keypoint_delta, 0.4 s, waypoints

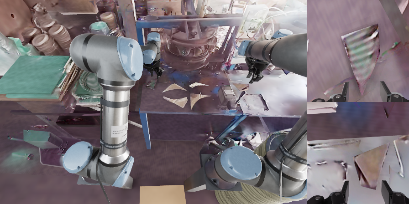R 635 687 670, 0 100 -1, 10 1 99, 52. L -8 733 767, 1 100 0, -84 1 54, 49. Camera 760, -2 81 58, 100 3 0

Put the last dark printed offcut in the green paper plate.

R500500500500499496501500505 L502518499495501501502501495
